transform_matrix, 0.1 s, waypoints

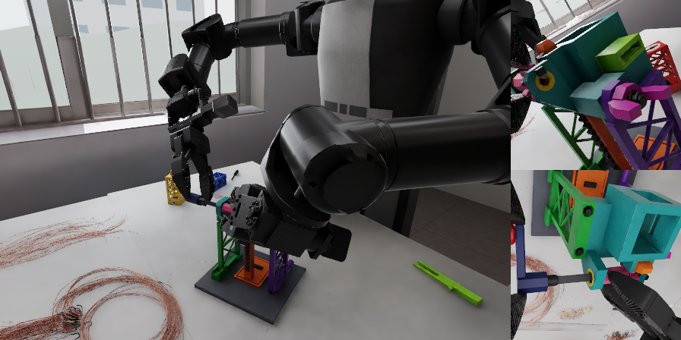R 460 -95 176, 27 66 -70, 76 30 58, 67. L 443 7 193, -25 -88 -41, 56 22 -80, 24. Camera 712 435 479, -57 -73 -38, -79 61 1
right matrix: -0.590 0.761 0.271 0.460 0.688 0.298 0.662 -0.095 0.423 0.577 -0.699 0.176; gripper: 0.067
left matrix: -0.790 0.558 -0.253 0.443 0.432 0.215 -0.876 0.007 -0.435 -0.801 -0.411 0.193; gripper: 0.024

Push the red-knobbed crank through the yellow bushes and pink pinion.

right matrix: -0.588 0.766 0.260 0.457 0.680 0.294 0.671 -0.089 0.438 0.571 -0.694 0.177; gripper: 0.053
left matrix: -0.789 0.559 -0.254 0.444 0.433 0.213 -0.876 0.007 -0.435 -0.802 -0.410 0.193; gripper: 0.022
